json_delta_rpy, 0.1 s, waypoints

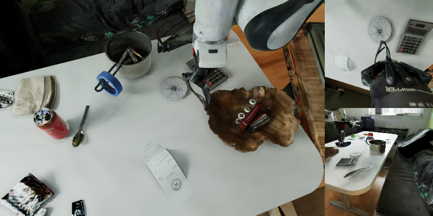R 548 128 103, -4 6 -100, -67 -75 -1, 4. Camera 640 525 680, 4 -46 -89, -100 -8 -1

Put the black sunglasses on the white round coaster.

{"arm": {"position": {"x": 24.6, "y": -13.9, "z": 1.8}, "rotation": {"roll": 1.7, "pitch": 2.0, "yaw": 0.8}, "grip": 0.00}}
